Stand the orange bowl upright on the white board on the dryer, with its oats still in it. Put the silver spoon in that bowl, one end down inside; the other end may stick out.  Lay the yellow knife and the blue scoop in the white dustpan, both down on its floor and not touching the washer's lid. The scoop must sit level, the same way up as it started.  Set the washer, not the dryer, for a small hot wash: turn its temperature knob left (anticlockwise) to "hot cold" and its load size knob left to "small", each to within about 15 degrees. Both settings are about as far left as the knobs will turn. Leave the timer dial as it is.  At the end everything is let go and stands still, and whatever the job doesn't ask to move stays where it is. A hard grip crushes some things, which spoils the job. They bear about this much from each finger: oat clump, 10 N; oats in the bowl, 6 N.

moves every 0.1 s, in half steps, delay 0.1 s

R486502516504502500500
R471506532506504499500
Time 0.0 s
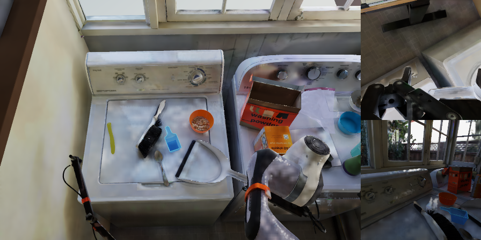C562 R571753304482597484412492548085e531660210

R451510554511506498500
R437512570515508498500
R431514575517510497500
R430514577518510498500
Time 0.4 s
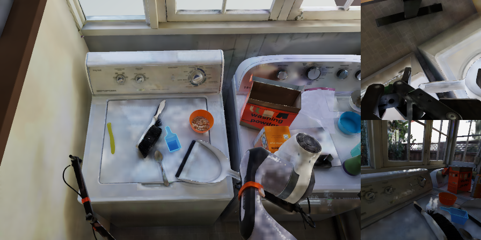C562 R563754313483598491413490549085e531660211

R431514575518512498500
R433514577516512499500
R449512558512510500500
R447512559512510500500
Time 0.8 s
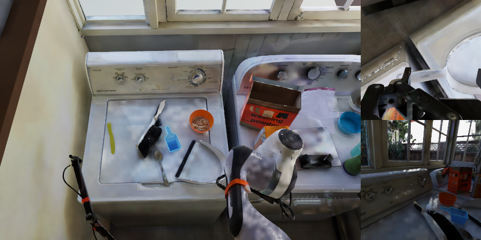C562 R555756322483599498415487551085e532659212

R444512565514510500500
R437514572516510499500
R448512556512508500500
R446512557512510500500
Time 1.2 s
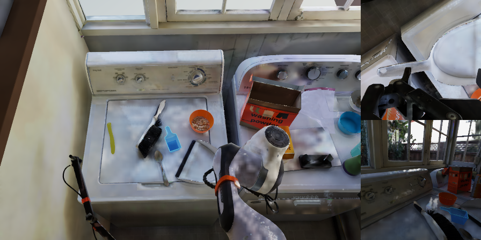C562 R547757332484599506417484553085e532658215

R443512564514510500500
R435512573517512501500
R446510557513508502500
R444512558512510500500
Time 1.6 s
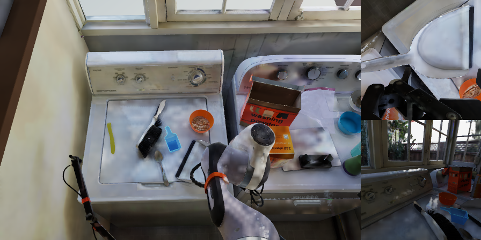C562 R539759340485598513418480554085e532658218

R445512563513510502500
R436512575515510502500
R447508559513508502500
R445508563513508502500
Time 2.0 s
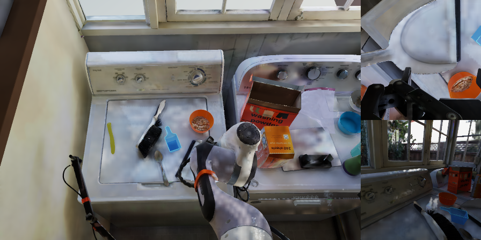C562 R532761348486597520420477555085e532657222

R442506569514510503500
R434506579515510502500
R444506565511508503500
R442508569512508504500
